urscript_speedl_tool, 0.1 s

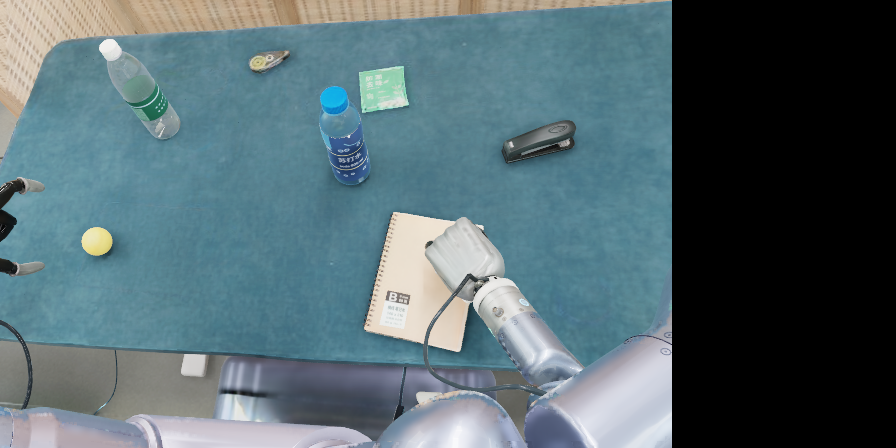R 61 797 310, -1 100 0, -61 -1 79, 72, tips -25 85 124, -36 151 133, -33 84 76, -47 88 63, -61 83 52. L -530 625 348, 52 77 37, 12 -49 86, 96, tips 5 77 133, 17 163 142, 24 80 83, 42 84 81, 55 82 65. Camera 858, -14 88 45, 99 16 0

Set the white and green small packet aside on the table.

speedl(in_tool([-0.135, -0.011, 0.009, 0.03, 0.07, 0.22]), a=5) # right
rq_move(87) # right
set_thumb([0.000, 0.000, 0.000]) # right
set_index([0.000, 0.000, 0.000]) # right
set_middle([0.000, 0.000, 0.000]) # right
set_ring([0.000, 0.000, 0.000]) # right
set_little([0.000, 0.000, 0.000]) # right
speedl(in_tool([0.000, 0.000, 0.000, 0.00, 0.00, 0.00]), a=5) # left
rq_move(0) # left
set_thumb([0.000, 0.000, 0.000]) # left
set_index([0.000, 0.000, 0.000]) # left
set_middle([0.000, 0.000, 0.000]) # left
set_ring([0.000, 0.000, 0.000]) # left
set_little([0.000, 0.000, 0.000]) # left
